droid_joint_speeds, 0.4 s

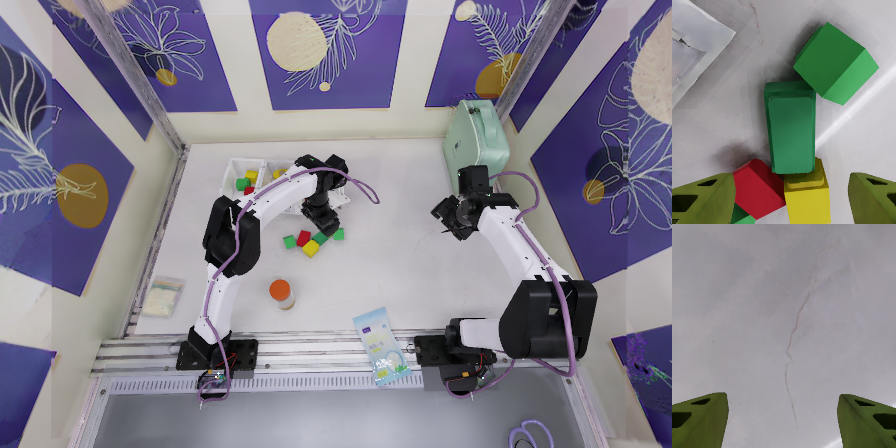R joints -1 78 57 -45 0 45, 317 -314 124, 41 -1 -91, -66 -69 -29, 50. L joints -38 127 111 -73 1 14, 342 37 72, -1 -2 -100, -77 -64 2, 52. Camera -112 -8 853, 51 0 -86, -2 -100 -1

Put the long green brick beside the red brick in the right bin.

[0.00, 0.00, 0.00, 0.00, 0.00, 0.00, 0.46, 0.00, 0.01, 0.01, 0.00, 0.01, 0.00, 0.44]
